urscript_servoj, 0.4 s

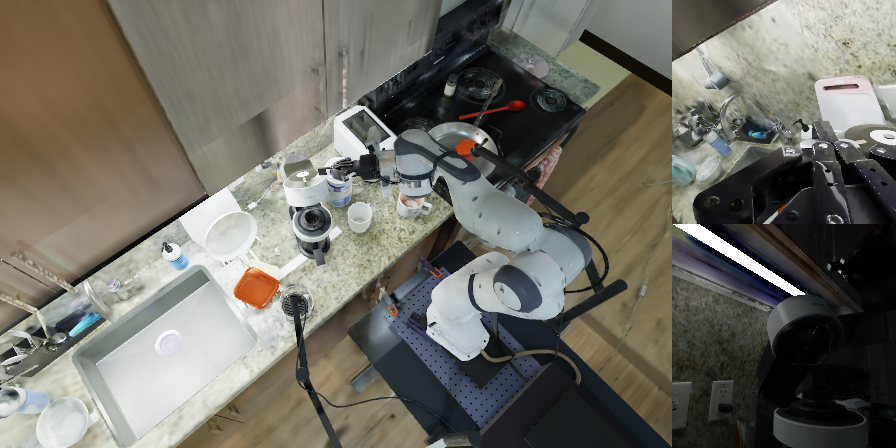R joints -7 -31 4 -150 100 127 93, 511 131 509, 64 75 -18, 58 -62 -53, 0. Camera -83 552 1556, 37 -29 -89, -63 -77 -1
servoj([-0.1191, -0.5405, 0.0733, -2.6136, 1.7503, 2.2244, 1.6239])
rq_move(254)

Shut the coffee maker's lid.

servoj([-0.1362, -0.3477, 0.0980, -2.4545, 1.7307, 2.3167, 1.4700])
rq_move(255)
